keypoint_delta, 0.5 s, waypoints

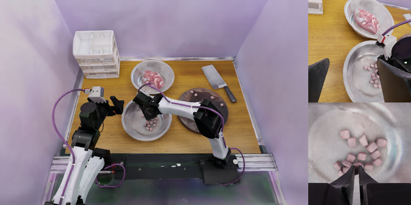R -27 909 422, -19 92 35, 88 0 48, 7. L -195 717 417, 24 25 94, 94 -30 -16, 86. Camera 965, 0 87 50, 100 0 0

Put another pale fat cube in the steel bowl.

R482504495501494516489494509 L500500500500500500500500500
